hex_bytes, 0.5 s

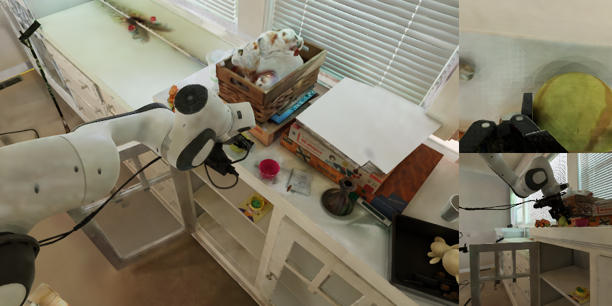R 33 673 591, 33 85 42, -79 0 61, 62. Camera 1081, 0 77 63, 100 0 0

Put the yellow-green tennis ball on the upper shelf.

7A88215CD8037F6802BE4
